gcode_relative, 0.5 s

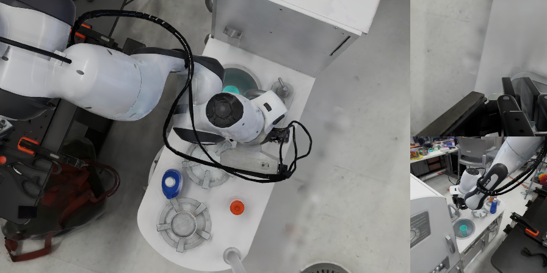R 751 133 51, 38 10 -92, -89 -24 -39, 14. Camera 646 -46 1311, -4 9 -100, 91 41 0

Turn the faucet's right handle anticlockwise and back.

G91 G1 X-7.8 Y-0.2 Z-0.1 A5.7 B2.2 C-13.9 S14.1
